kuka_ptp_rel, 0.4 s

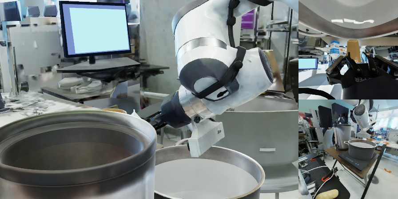R joints -19 43 19 -84 112 177 -130, 832 -94 223, 83 11 -55, -13 99 0, 51. Camera 298 485 513, 63 -74 -26, -76 -65 0

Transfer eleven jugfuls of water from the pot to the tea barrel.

PTP_REL {A1 0.83, A2 2.18, A3 -0.16, A4 2.42, A5 -3.02, A6 0.42, A7 2.80}
GRIP(51.1)
